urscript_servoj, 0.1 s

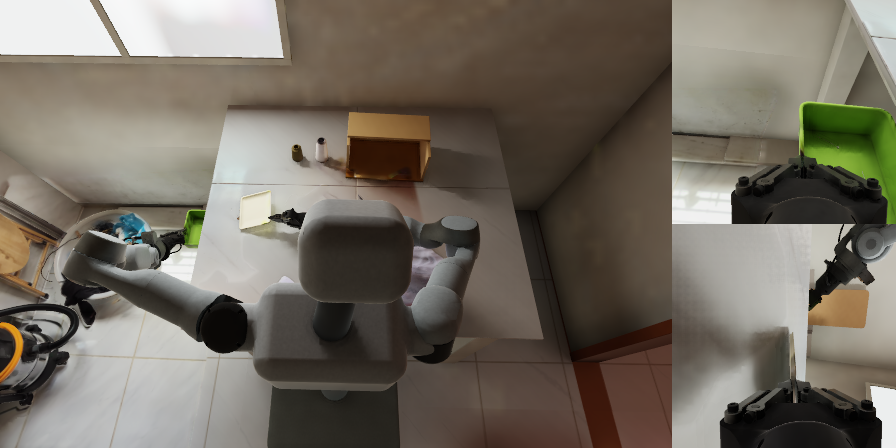R joints 1 63 -69 85 -35 10 3, 470 232 42, 20 93 -32, -3 33 94, 6. L joints 134 23 -32 -75 -122 -21 19, 477 577 -73, 74 -9 -66, 0 -99 14, 2. Camera -189 -18 1244, 47 1 -88, 2 -100 0
servoj([0.0137, 1.0964, -1.2000, 1.4873, -0.6048, 0.1787, 0.0550]) # right
rq_move(238) # right
servoj([2.3396, 0.3928, -0.5665, -1.3005, -2.1251, -0.3695, 0.3348]) # left
rq_move(248) # left

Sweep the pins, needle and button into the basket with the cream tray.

servoj([0.0079, 1.1282, -1.2000, 1.4789, -0.6009, 0.1617, 0.0399]) # right
rq_move(255) # right
rq_move(255) # left
